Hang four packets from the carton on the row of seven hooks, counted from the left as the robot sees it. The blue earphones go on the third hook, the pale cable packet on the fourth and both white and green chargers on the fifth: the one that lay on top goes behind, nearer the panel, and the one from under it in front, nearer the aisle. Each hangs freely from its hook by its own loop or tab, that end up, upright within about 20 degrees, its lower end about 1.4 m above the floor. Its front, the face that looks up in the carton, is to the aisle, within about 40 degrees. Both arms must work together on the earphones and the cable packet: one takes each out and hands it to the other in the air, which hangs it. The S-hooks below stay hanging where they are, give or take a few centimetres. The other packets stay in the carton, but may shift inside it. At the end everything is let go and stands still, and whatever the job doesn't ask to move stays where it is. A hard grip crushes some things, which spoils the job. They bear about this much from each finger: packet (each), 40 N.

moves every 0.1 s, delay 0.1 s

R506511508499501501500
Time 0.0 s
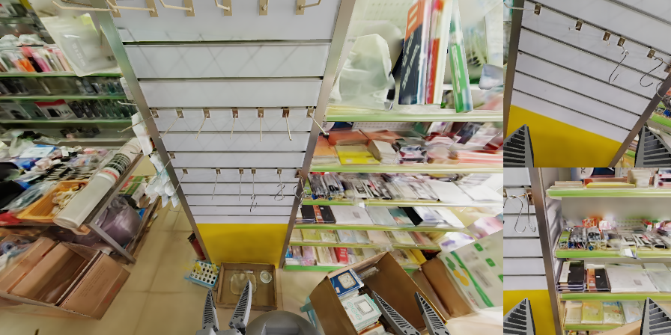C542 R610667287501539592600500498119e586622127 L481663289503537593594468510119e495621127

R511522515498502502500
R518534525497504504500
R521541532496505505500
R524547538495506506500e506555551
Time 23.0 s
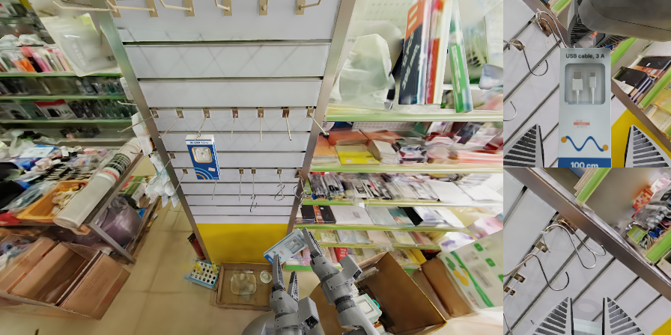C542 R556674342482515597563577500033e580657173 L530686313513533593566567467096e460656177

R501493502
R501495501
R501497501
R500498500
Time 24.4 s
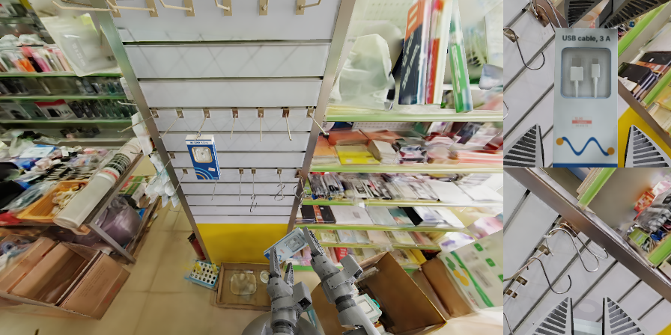C542 R557672343483514598563577500033e580657173 L529691324513535593566566466096e461658185

L504503514
L503500506
L503500501499500499495
L503500500499500499495
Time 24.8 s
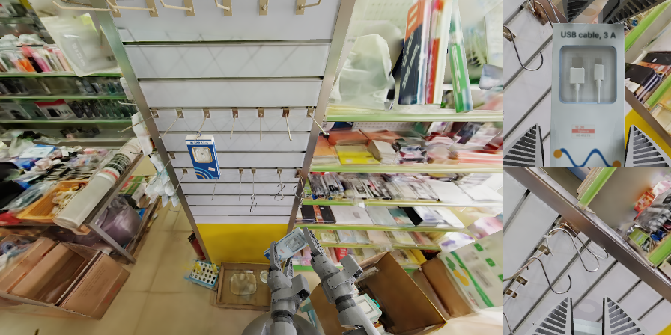C542 R557672343483514598563577500033e580657173 L529692329513535593567566466094e463659190

L502500500500500500495
L503500499500501500495
L502500499500501500495
L502499500500500500495
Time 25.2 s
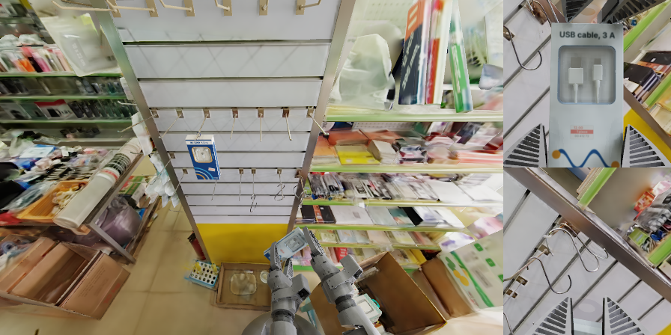C542 R557672343483514598563577501033e580657173 L529692329513535593567566466087e463660190

L502500500500500500495
L500500500500500500495
L499500500500500500495
L499500500500500500495
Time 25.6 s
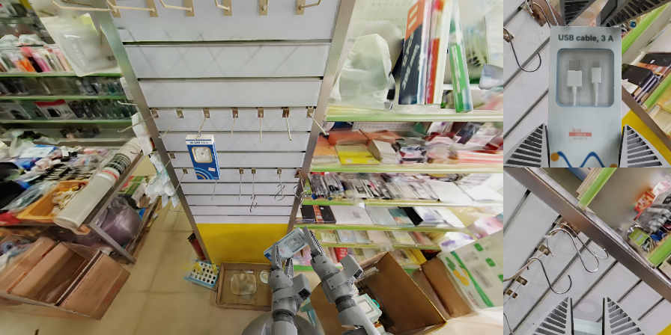C542 R557672343483514598563577501033e580657173 L530692329513535593567566465082e463660190

L499500500500500500495
L499500500500500500507
hold
hold
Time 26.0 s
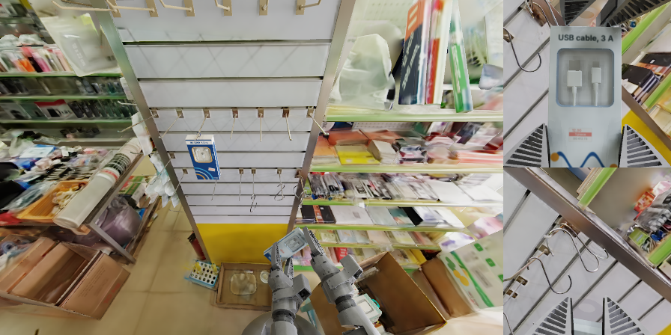C542 R557672343483514598563577501033e580657173 L530692329513535593567566465082e463660190

hold
R500500501500500500520
R501500501500500500520
R501500500500500500514
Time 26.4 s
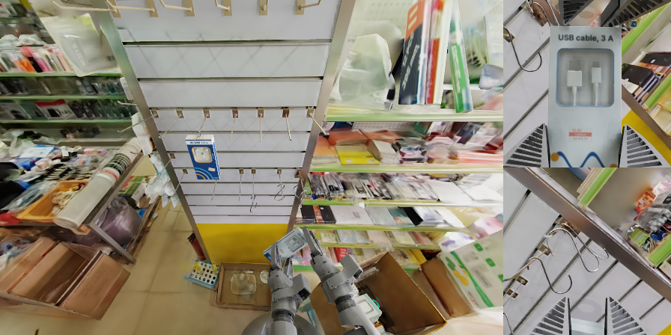C542 R557672343483513598563577501044e580657173 L530692329513535593567566466082e463660190

hold
hold
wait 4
R507494488
R515489475
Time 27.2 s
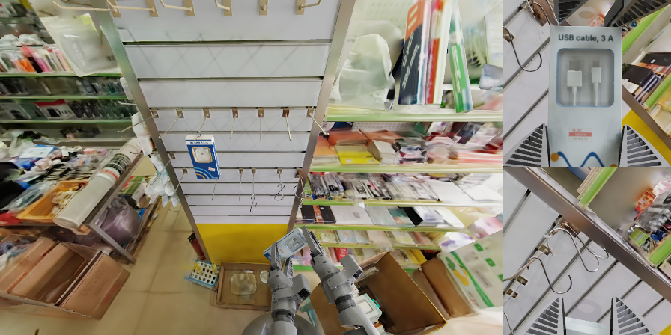C542 R557670341482513598563577501051e581657171 L530692329513535593567566466082e463659189

R526494465497501498500 L492488499502498495500
R534502461495501496500 L483476498503496491500
R544521467491503492507 L472460497505494486500
R551539475487504489507 L467452496507492482500
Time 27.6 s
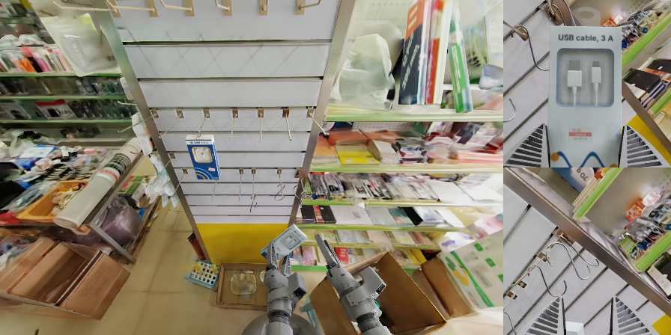C542 R569669330485518597566575496052e586654162 L525685329513532594574561470082e462658185

R554546479485505488508 L462445495508491479500
R555546481485505487506 L461443493508491477500
R555546481485504487508 L459439496508491478500
R555545482486504487506 L459440499507491479500
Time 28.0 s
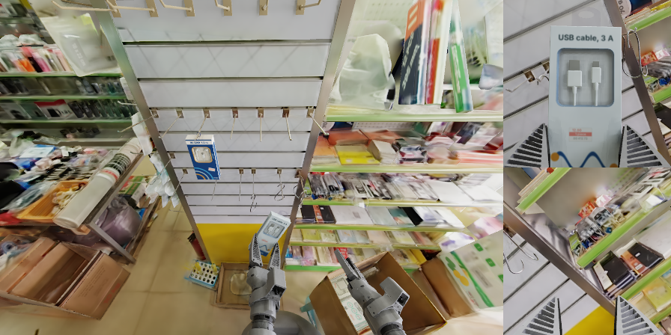C542 R592687321497539592577560477061e592654158 L509663328508519598591538485082e463655172

R554545482486504487508e507504506 L463441508507493481500
R555547482485505488506e505505510 L466443515506495483500
R556546482485505488508 L469446523505496487500
R556545483486505487506 L472446529505497489500
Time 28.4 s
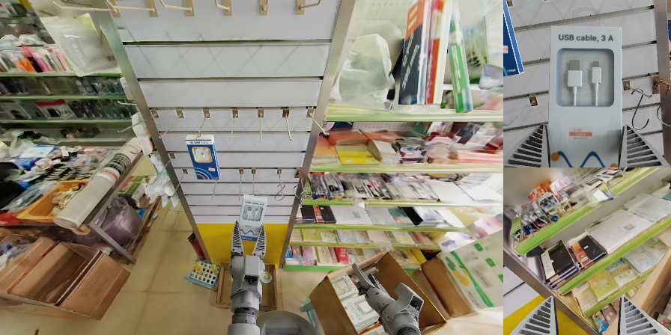C542 R618707312514558580584536460071e597656161 L493639333503509600599513496082e470657173

R556545484486505487508 L475447534505499491500
R558545484485505487506 L476447536504499492500
R558546485485506488508 L481454531504499493500
R556546485485507489506 L485460526504500494500
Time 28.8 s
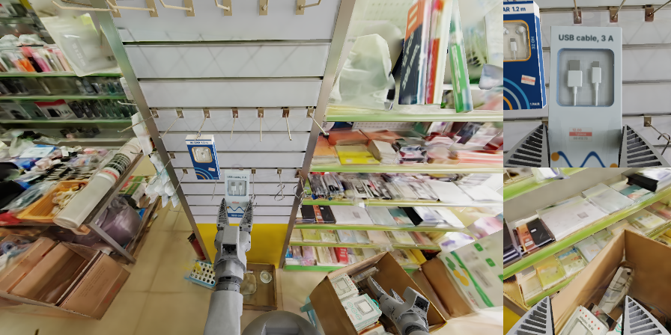C542 R641726305530570565585512448079e601659170 L484621346502504600600502498082e474662190

R543548489483510496505 L492478515502500497500
R531549493483514502500 L497490506
R511545501485517510500e467509576
R498542504486518514500e463501585
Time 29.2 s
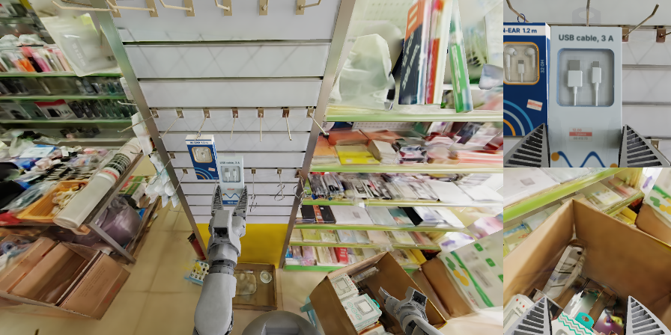C542 R656744299540581543576498435083e599662186 L482615350502502600600499498082e475663199

R485537509487517515500
R485533510489516514500
R488526510492512512500
R491520509493509509500e496484553
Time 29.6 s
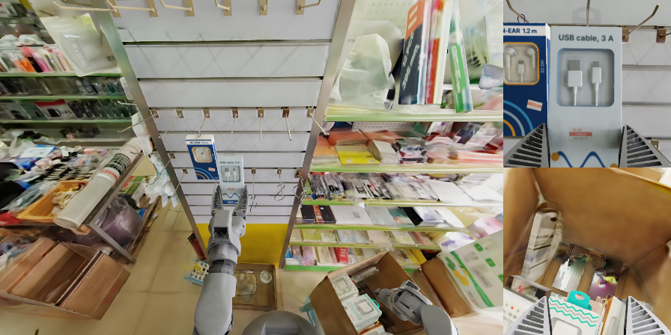C542 R655759299531593519558497419083e591661214 L482615350502502600600499498082e475663200

R494509507496505505500e495489533
R489501510
R495500504
R497501500
